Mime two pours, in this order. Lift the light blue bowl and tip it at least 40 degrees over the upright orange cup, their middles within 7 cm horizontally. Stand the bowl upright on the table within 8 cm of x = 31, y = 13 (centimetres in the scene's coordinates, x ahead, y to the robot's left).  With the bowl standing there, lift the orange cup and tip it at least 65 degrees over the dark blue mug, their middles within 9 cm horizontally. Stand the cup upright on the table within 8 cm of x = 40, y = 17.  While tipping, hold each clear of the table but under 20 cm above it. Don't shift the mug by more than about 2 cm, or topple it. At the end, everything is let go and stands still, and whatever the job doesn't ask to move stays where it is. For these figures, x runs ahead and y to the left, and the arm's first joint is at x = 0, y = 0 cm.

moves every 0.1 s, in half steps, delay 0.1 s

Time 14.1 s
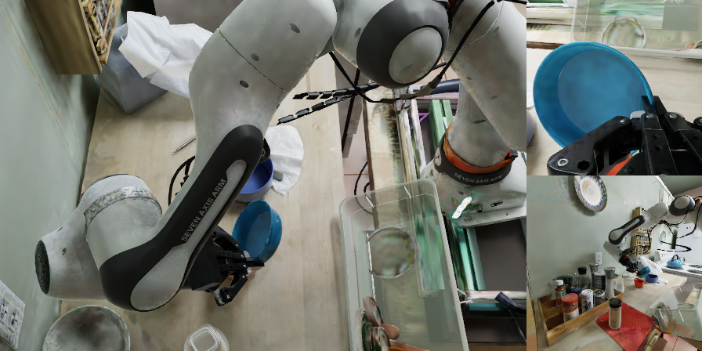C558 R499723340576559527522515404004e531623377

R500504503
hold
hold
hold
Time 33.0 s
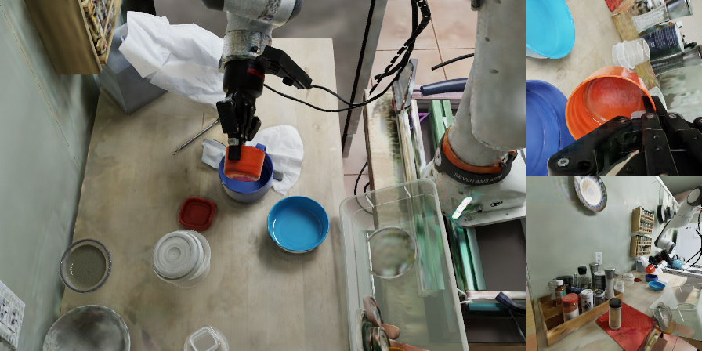C558 R487717386490535407458414472004e558599410

R497494500
R500494500
R500496500
hold
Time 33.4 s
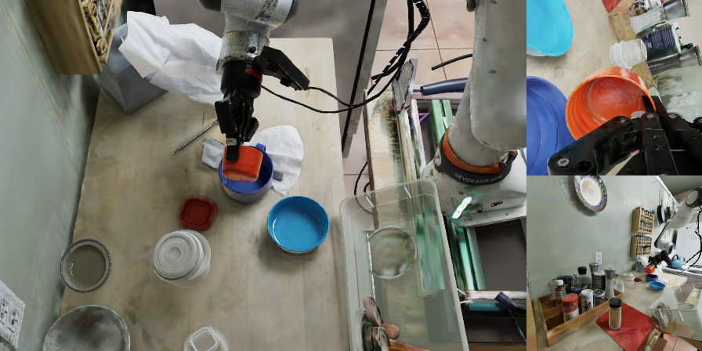C558 R487717386490534406458413473004e557600410

hold
hold
hold
hold
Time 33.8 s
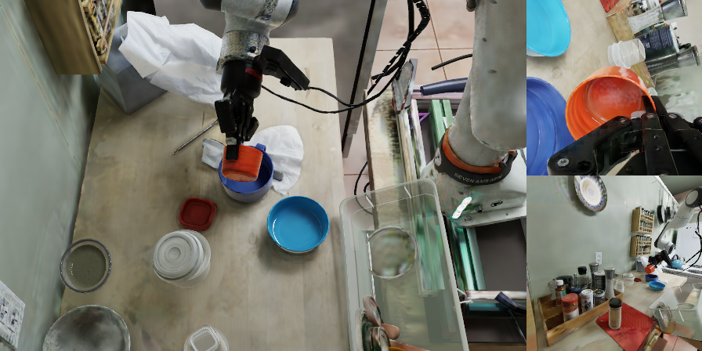C558 R486716387490533406458413474004e557599410

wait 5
R500498497507500499497
R502498496514500498497
R500500492530500495497
R502500487544500493497
R507496481554498492497
R513492478560496492497
R515490481561498491497
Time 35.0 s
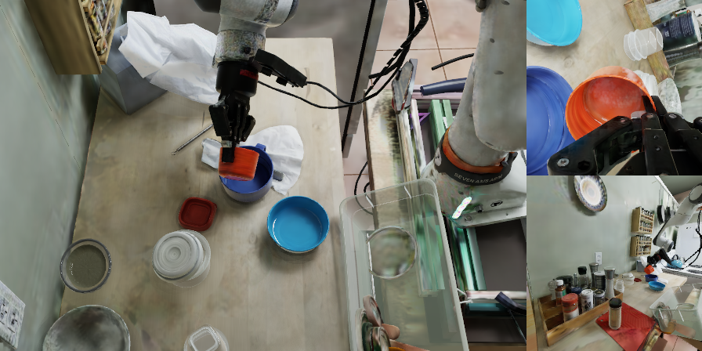C558 R484718386490548413455420460004e562596406

R518494484563498492497
R518498490563500492497
R516500491561500494497
R515502492561500494497
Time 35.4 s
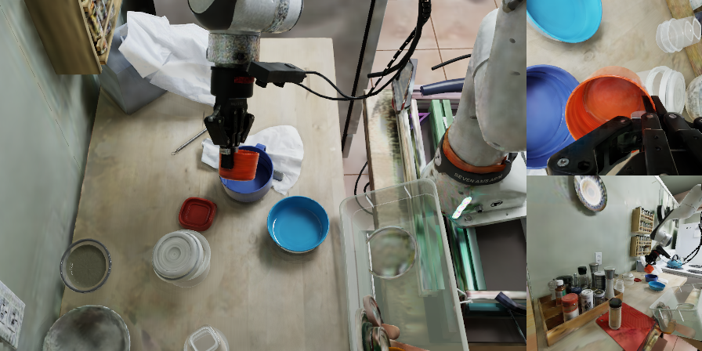C558 R485718383495573432452439438004e574591400

R512504495560500495497
R511506485561500496497
R509506474560498498497
R507506448558498499497
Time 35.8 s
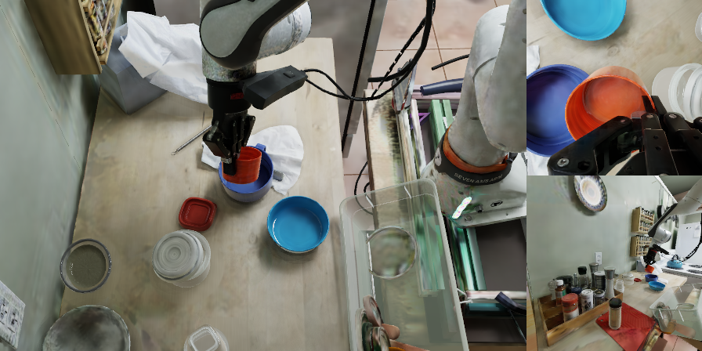C558 R486720381500589454449460423004e580590395

R508506428557498500497
R505502437544498501497
R504500432538498504497
R501500432537500505497
